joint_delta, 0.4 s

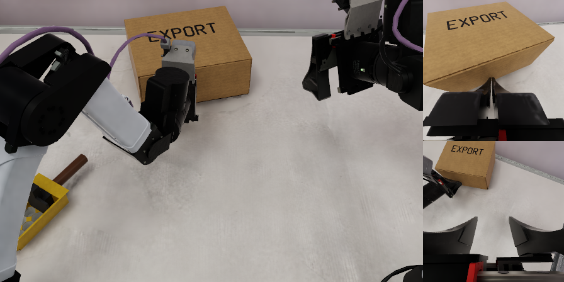R joints 8 77 51 -4 -18 -10, 385 -202 180, 78 43 -46, 48 -88 0, 79. L joints -38 125 59 50 -26 -8, 479 50 44, 96 -14 -24, -15 -99 1, 0. Camera -246 -5 699, 67 0 -74, 1 -100 1

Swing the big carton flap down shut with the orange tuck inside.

R500500500500500500501 L508510516489502502500
